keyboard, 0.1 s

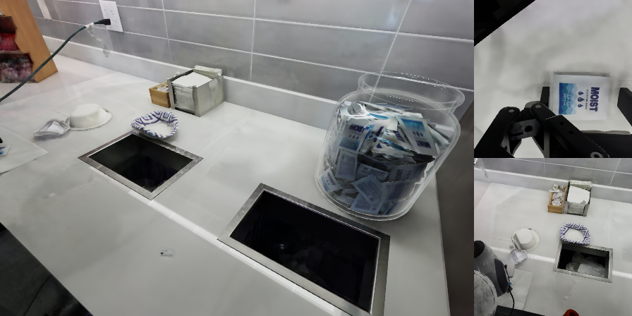R -666 381 525, 0 100 0, -41 0 91, 72. Camera 395, 1 60 80, 100 -2 0

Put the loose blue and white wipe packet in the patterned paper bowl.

-
